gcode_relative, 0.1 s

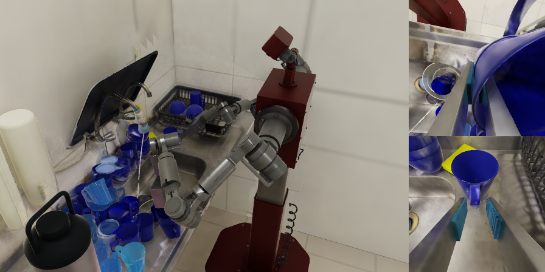R 511 -132 188, 70 1 -72, 2 -100 1, 28. L 308 411 222, -19 3 -98, -16 98 6, 6. Camera -155 1224 1207, 31 -77 -56, -93 -37 0

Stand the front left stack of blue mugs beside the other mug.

T1 G91 G1 X-10.2 Y3.4 Z6.4 A-0.7 B0.6 C2.2 S27.4
T2 G91 G1 X2.5 Y-27.7 Z3.2 A-1.1 B1.4 C6.3 S0.0
